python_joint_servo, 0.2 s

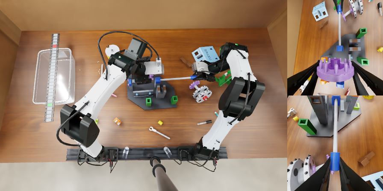R joints -17 125 101 -80 -34 -114, 380 -254 100, -4 61 -79, 100 7 0, 20. L joints -28 105 94 -53 18 57, 363 -10 193, 22 -48 -85, -97 -6 -22, 72. Camera 29 18 894, 30 0 -95, -1 -100 -1
right.servo_j([-0.289, 2.178, 1.768, -1.401, -0.602, -1.994])
right.gripper.move(0.020)
left.servo_j([-0.487, 1.830, 1.647, -0.919, 0.308, 0.995])
left.gripper.move(0.072)

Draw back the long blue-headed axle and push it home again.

right.gripper.move(0.015)
left.servo_j([-0.502, 1.841, 1.578, -0.804, 0.306, 0.978])
left.gripper.move(0.031)
